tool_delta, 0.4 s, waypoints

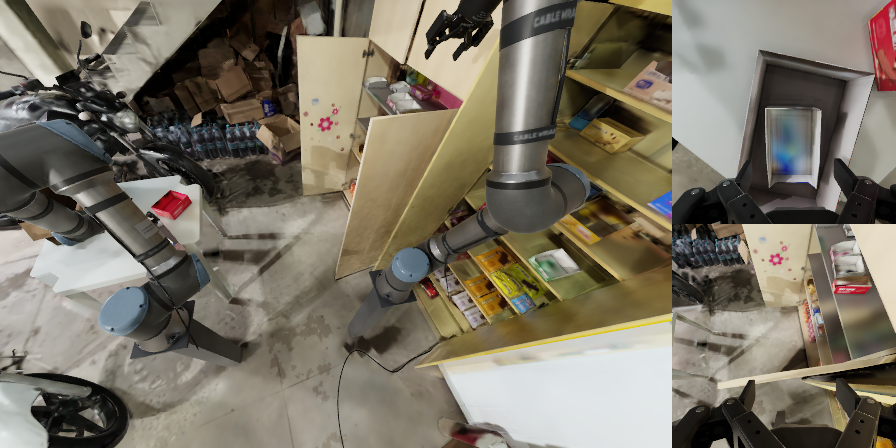R 309 171 737, -10 89 44, 97 0 23, 88. L -819 977 605, 0 100 0, 47 0 88, 88. Camera 1078, 8 79 61, 99 -11 0

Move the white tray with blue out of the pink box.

L497502518500500500459
